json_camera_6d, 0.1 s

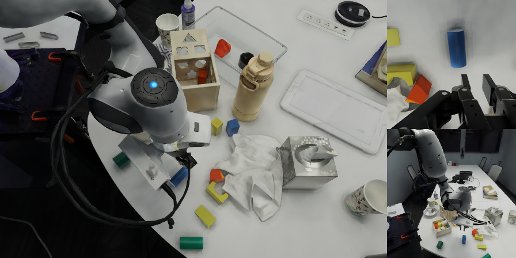R -39 79 684, 6 42 91, -66 -66 35, 23. Camera 745, 0 -45 -89
{"arm": {"position": [-0.039, 0.079, 0.684], "rotation": [-0.745, 0.623, -0.238, -0.664, -0.661, 0.348], "gripper": 0.023}}

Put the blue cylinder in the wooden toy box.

{"arm": {"position": [-0.024, 0.094, 0.694], "rotation": [-0.716, 0.540, -0.442, -0.690, -0.645, 0.329], "gripper": 0.044}}
